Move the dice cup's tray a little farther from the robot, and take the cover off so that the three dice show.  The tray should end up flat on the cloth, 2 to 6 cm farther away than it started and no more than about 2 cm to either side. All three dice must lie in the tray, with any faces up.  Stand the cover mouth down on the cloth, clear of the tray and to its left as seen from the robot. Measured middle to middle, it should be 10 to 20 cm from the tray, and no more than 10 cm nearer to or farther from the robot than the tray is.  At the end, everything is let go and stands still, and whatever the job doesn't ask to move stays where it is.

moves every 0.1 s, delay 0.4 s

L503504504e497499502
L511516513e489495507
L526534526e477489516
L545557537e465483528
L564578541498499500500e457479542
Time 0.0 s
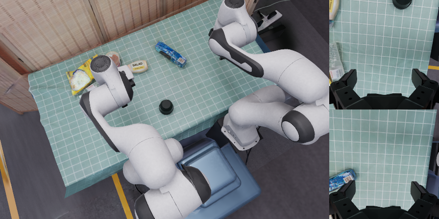C573 R563767405501600498545498411085e616682301 L449766348501600502550502413085e506682242

L580592537497499499500e456478557
L590598526496499500500e461479568
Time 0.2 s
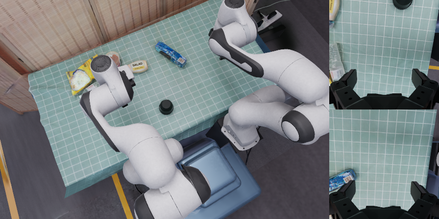C573 R563767405501600498545498411085e616682301 L451767350500600503549503413085e504681243

L592597512496498500500e471483574
L588590498497498500500e482488575
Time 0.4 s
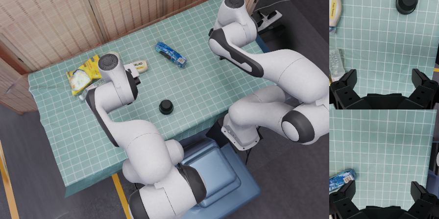C573 R563767405501600498545498411085e616682301 L458776356500600504549503413085e499679246

L577579487498498501500e493493569
L561564482e500497558
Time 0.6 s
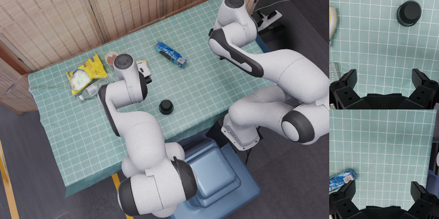C573 R563767405501600498545498411085e616682301 L471789361501600503548502413085e493676254

L540545484e503499542
L521527490e503500526
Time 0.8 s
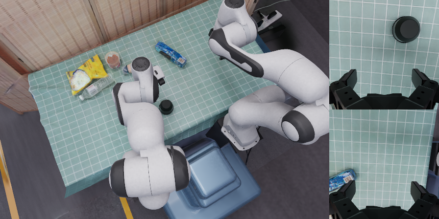C573 R563767405501600498545498411085e616682301 L486802362501600502548501412085e489674263

L507514495
L501506498
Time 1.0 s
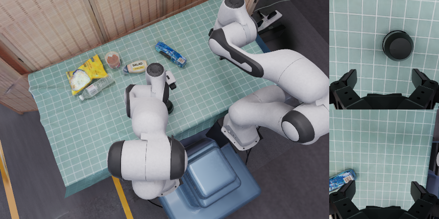C573 R563767405501600498545498411085e616682301 L497812360501600501549500413085e488673272

L500504499
L500504498
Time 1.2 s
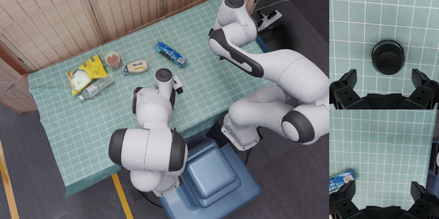C573 R563767405501600498545498411085e616682301 L502817358500600500549500413085e489673276

L500504498
L500504498
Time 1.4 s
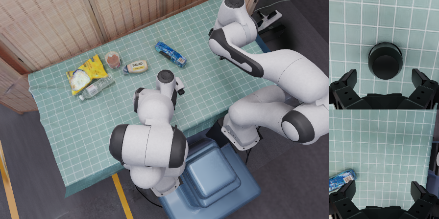C573 R563767405501600498545498411085e616682301 L502818358500600500549500413085e489673278

L500504497
L500503498
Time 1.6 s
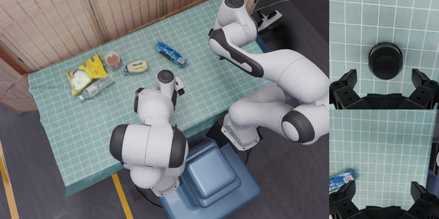C573 R563767405501600498545498411085e616682301 L502818358500600500549500413085e489673278

hold
hold
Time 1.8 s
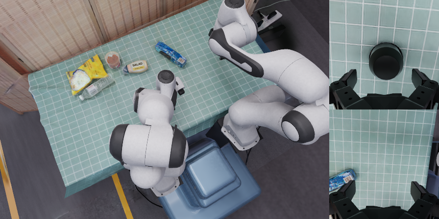C573 R563767405501600498545498411085e616682301 L502818358500600501550501413085e489673278

hold
L501507500
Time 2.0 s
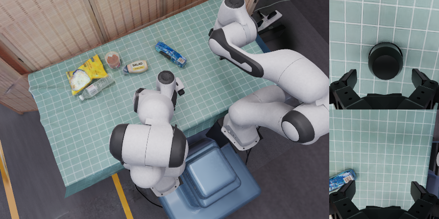C573 R563767405501600498545498411085e616682301 L502819357500600501550501413085e489673278

L501515500
L501527499
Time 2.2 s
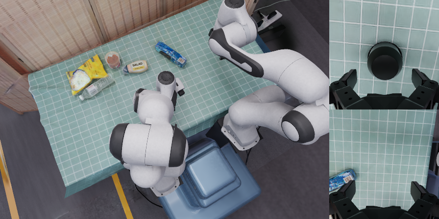C573 R563767405501600498545498411085e616682301 L502819357500600501550501413085e489673278

L501537498
L501539499
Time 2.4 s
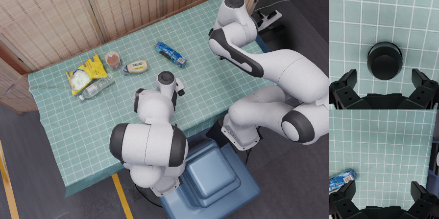C573 R563767405501600498545498411085e616682301 L502819357500600501550501413085e489673279

L501537499
L501529501
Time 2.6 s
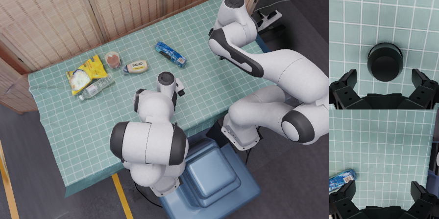C573 R563767405501600498545498411085e616682301 L502822357500600502550501413085e490674282

L501521503
L501512505
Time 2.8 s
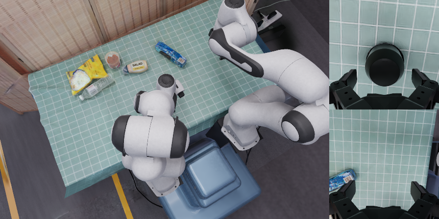C573 R563767405501600498545498411085e616682301 L502827357500600502550502413085e491674288

L501505507
L501502507
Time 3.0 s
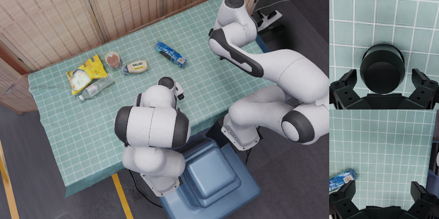C573 R563767405501600498545498411085e616682301 L502832355500600501550501413085e492676294

L501500507
L501500507
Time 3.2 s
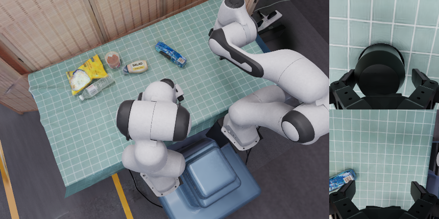C573 R563767405501600498545498411085e616682301 L502834355500600501550501413085e492677298

L501500506
L501500505499500500460
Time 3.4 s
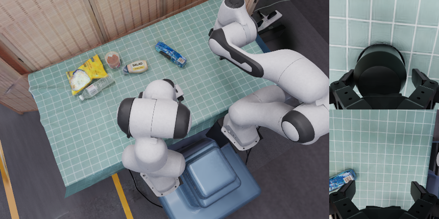C573 R563767405501600498545498411085e616682301 L502835355500600501550501413085e493677299

L501500503499500500460
L500499501499500500460
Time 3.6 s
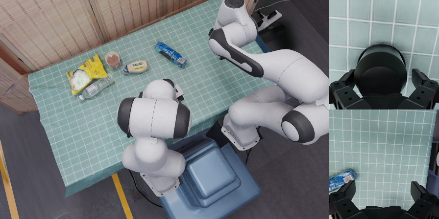C573 R563767405501600498545498411085e616682301 L502835356500600501550501413085e493677299

L499497500499500500460
L497498504498500500460
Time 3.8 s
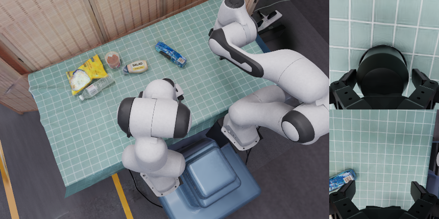C573 R563767405501600498545498411085e616682301 L502835357500600501550501413082e493677299

L494497508498500500460
L491497512498500500460
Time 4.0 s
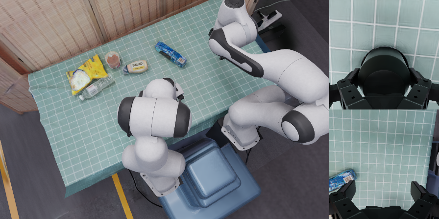C573 R563767405501600498545498411085e616682301 L502835357500600501550501413070e493677299

L489498514
L488499513
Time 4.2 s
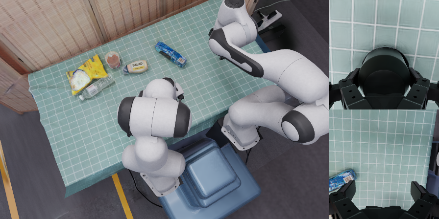C573 R563767405501600498545498411085e616682301 L502835358500600501550501413070e493677299

L488499510
L489500508
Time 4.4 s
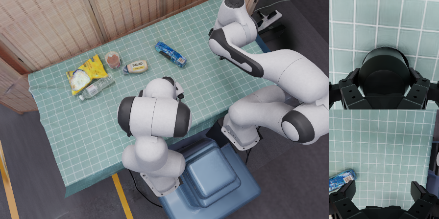C573 R563767405501600498545498411085e616682301 L502834359500600501550501414070e493677300

L489499507
L490499507
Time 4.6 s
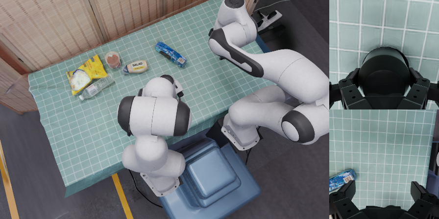C573 R563767405501600498545498411085e616682301 L501834362500600501551501414070e493678301

L490499507
L492499505
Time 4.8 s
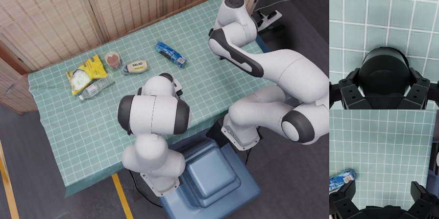C573 R563767405501600498545498411085e616682301 L500834363500600501551501414070e492678302

L493499502
L494498500
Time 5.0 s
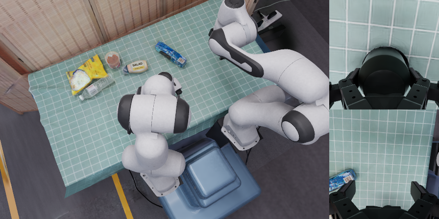C573 R563767405501600498545498411085e616682301 L499834364499600501551501414070e492678303

L495498498
L495498498
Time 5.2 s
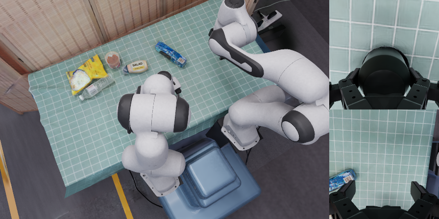C573 R563767405501600498545498411085e616682301 L499834366499600501551501414070e492678303

L495498498
L496497499
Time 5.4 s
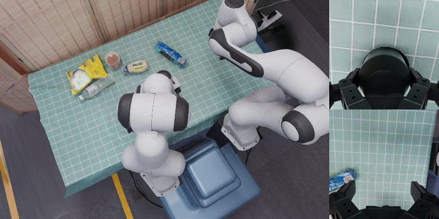C573 R563767405501600498545498411085e616682301 L498834366499600501551501414070e492679304

L498497499
L500498498
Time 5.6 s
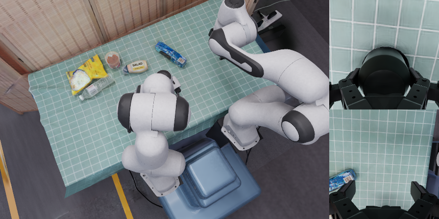C573 R563767405501600498545498411085e616682301 L498835366499600501551501414070e492679304

L501498498
L502498498
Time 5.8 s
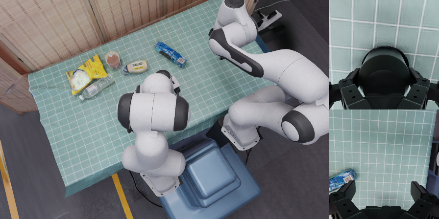C573 R563767405501600498545498411085e616682301 L497834366500600500550500413070e492679304

L502498498
L502498499
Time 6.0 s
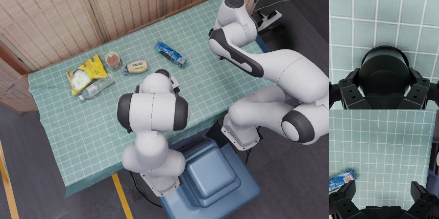C573 R563767405501600498545498411085e616682301 L497834366500600500550500413070e492679304

L501498499
hold
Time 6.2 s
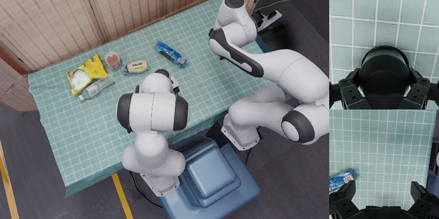C573 R563767405501600498545498411085e616682301 L497834366500600499550500413070e492679304

hold
L499500498
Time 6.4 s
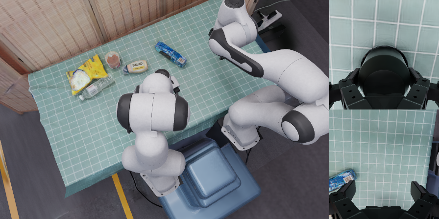C573 R563767405501600498545498411085e616682301 L497834366500600499549499413070e492678304

L500500498
hold
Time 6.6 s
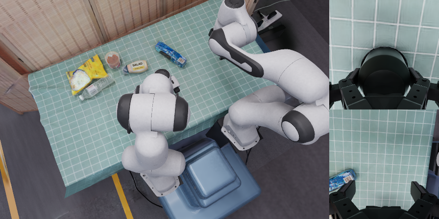C573 R563767405501600498545498411085e616682301 L497834366500600500549500413070e492678303

hold
hold
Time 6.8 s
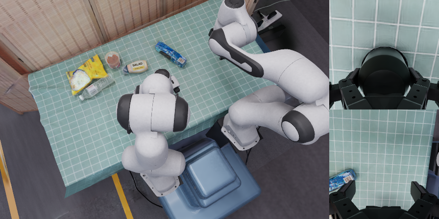C573 R563767405501600498545498411085e616682301 L497834366500600500550500413070e492678303

L500495500
L500491500
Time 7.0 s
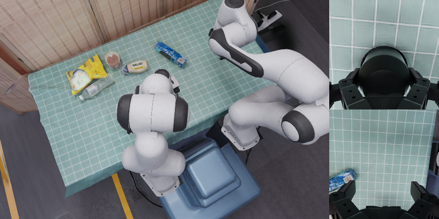C573 R563767405501600498545498411085e616682301 L497834366500600499550500413070e492678303

L500483500
L500477500
L497475498
L494475497
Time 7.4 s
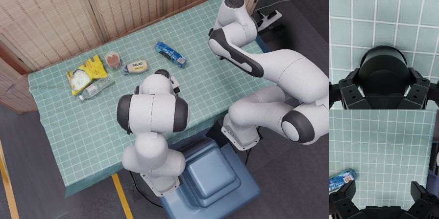C573 R563767405501600498545498411085e616682301 L497833366500600500550500413070e491678302

L482481489
L471486483
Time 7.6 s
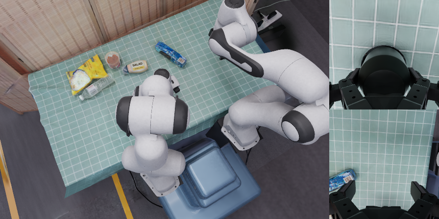C573 R563767405501600498545498411085e616682301 L497831366500600499550499413070e491677299

L460493477
L454497473
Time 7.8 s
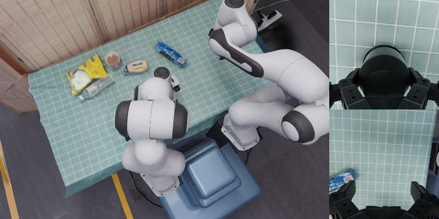C573 R563767405501600498545498411085e616682301 L497827366500600499550499413070e491676295

L456499474
L457503475
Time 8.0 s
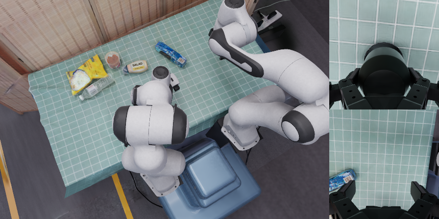C573 R563767405501600498545498411085e616682301 L495825364501600500551499414070e489675291

L460506477
L462509480502503501490
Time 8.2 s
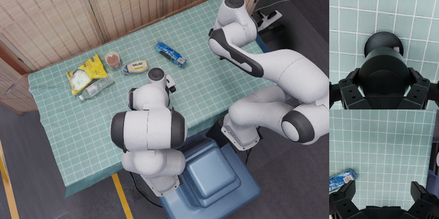C573 R563767405501600498545498411085e616682301 L489824361501600499551499414070e488674288

L473507488502503501490
L479511492503502501490
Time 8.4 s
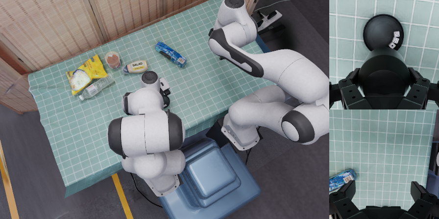C573 R563767405501600498545498411085e616682301 L482825357501600499552498414070e486674285

L483513495502502501490
L484516496502502502490
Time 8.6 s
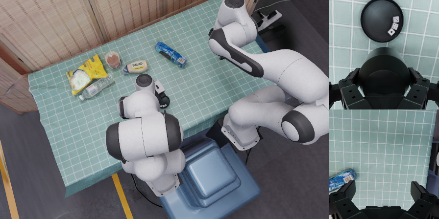C573 R563767405501600498545498411085e616682301 L477826353501600498551498414070e485674284

L484517496502502502490
L487515499501502502490
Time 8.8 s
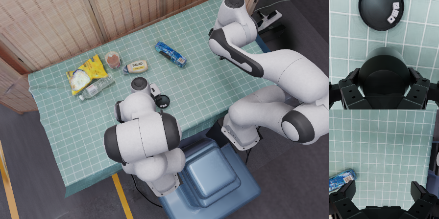C573 R563767405501600498545498411085e616682301 L474826351501600498551498414070e484674283

L489515500501503502490
L491515502501503501490
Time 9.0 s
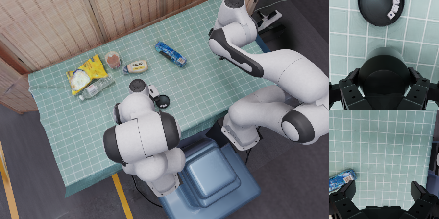C573 R563767405501600498545498411085e616682301 L472827350501600499551498414070e484674284

L492515503
L493516503
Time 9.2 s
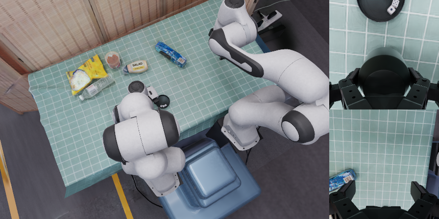C573 R563767405501600498545498411085e616682301 L471829349501600499552499414070e484674286

L494516504
L495515504
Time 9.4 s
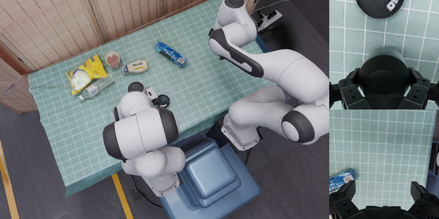C573 R563767405501600498545498411085e616682301 L470830348501600499551499414070e483674288

L496512505
L497509506
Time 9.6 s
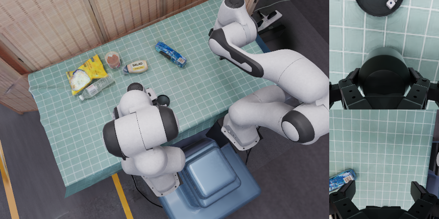C573 R563767405501600498545498411085e616682301 L470832348501600499550499414070e483675290

L497507507
L497506508
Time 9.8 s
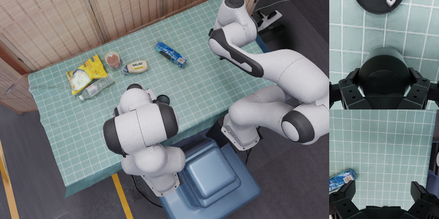C573 R563767405501600498545498411085e616682301 L469833348502600499551499414070e483675292

L497506508
L497505507
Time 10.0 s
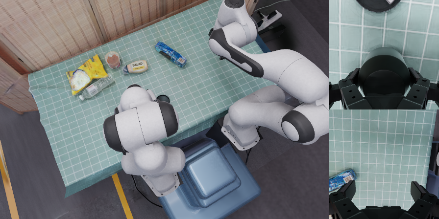C573 R563767405501600498545498411085e616682301 L469834347502600499550498414070e483675293

L497505505
L497503503
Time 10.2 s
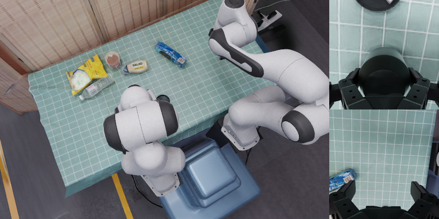C573 R563767405501600498545498411085e616682301 L469834347501600499550499414070e483676293

L498501502
hold
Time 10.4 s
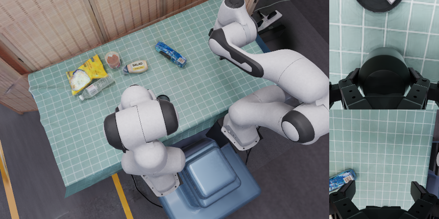C573 R563767405501600498545498411085e616682301 L469835348501600500550500413070e484676295

hold
hold
